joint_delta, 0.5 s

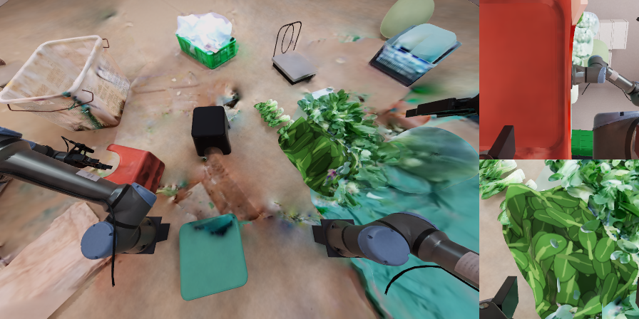R joints -72 -54 -112 -76 81 15, 376 -552 615, 50 -1 -86, -1 -100 1, 87. L joints -23 -135 -86 -131 73 87, 335 738 264, -9 -99 -12, -1 -12 99, 87. Camera 74 0 938, 41 1 -91, 1 -100 -1

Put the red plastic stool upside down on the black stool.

R500500500500500500501 L500503500497500500418
